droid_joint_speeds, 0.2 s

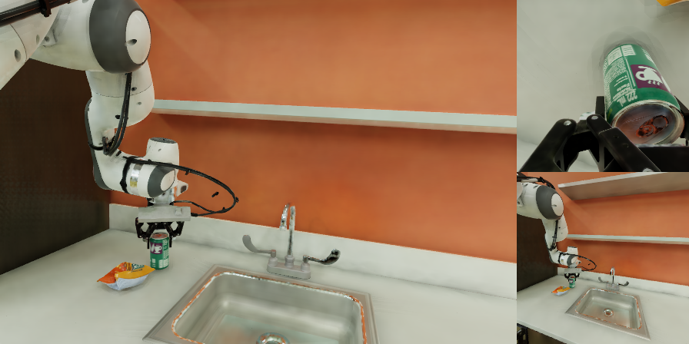R joints 4 41 10 -105 2 159 -31, 678 172 69, 19 16 -97, -61 79 1, 57. Camera -81 -359 459, 95 28 -16, 29 -96 6

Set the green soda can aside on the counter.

[0.08, -0.17, 0.03, -0.06, -0.03, -0.10, 0.04, 0.80]
